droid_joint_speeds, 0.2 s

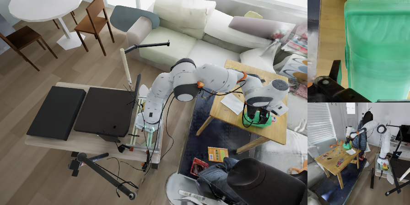R joints -1 13 4 -103 -5 133 11, 694 32 615, 29 -1 -96, 8 100 1, 87. Camera 68 -441 1499, -7 47 -88, 99 15 0

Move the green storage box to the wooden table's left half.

[0.00, 0.06, 0.00, -0.01, -0.01, 0.07, 0.01, 0.00]
